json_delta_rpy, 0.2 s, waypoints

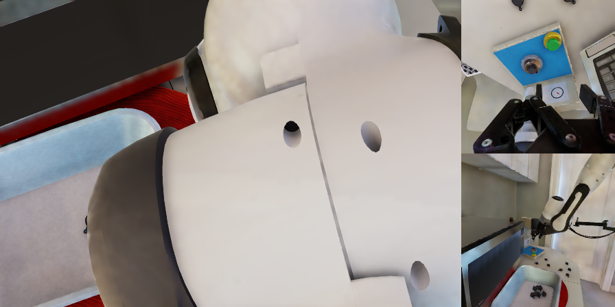R 713 -195 180, 43 -30 -85, 58 82 0, 56. Camera 162 90 954, 45 -14 -88, -31 -95 0

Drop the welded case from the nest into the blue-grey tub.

{"arm": {"position": {"x": 1.4, "y": -30.2, "z": -32.3}, "rotation": {"roll": -2.0, "pitch": -2.3, "yaw": 7.8}, "grip": 0.42}}
